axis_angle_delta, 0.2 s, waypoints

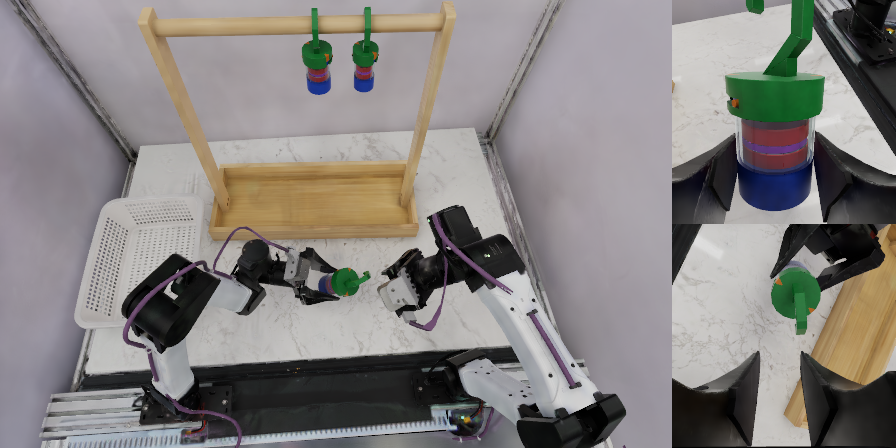R 178 -151 234, 4 74 -68, 77 41 48, 33. L 226 -43 109, -19 -98 -3, -98 19 -10, 56. Camera -105 -36 965, 50 -2 -87, -6 -100 -1

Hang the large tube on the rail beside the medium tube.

right position: -0.1 0.1 0.8; rotation: 0.53 -0.63 0.57 1.2; gripper: 3.3
left position: 6.3 2.8 1.4; rotation: 0.25 -0.16 0.96 6.8; gripper: 1.6
